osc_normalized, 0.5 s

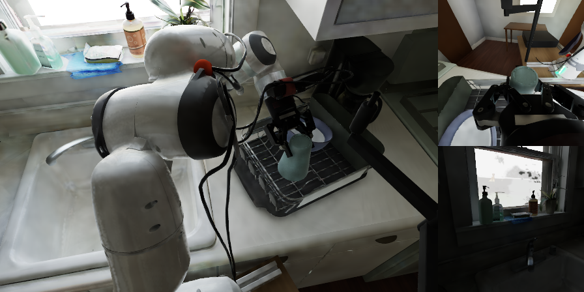R 255 -436 234, -86 -2 -50, -3 100 0, 66. Camera -81 -51 835, 57 -25 -78, -40 -92 0

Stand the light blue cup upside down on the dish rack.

[-0.016, 0.021, -0.256, 0.016, -0.003, -0.009, 0.41]
